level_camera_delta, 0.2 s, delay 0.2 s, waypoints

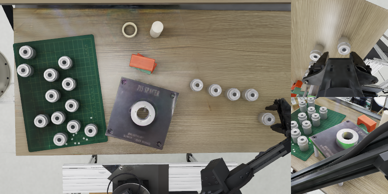R 374 789 -90, -21 98 -6, 30 1 -95, 44. Camera 866, 5 100 -5, 100 -5 0

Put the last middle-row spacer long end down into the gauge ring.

R503505493498500500500
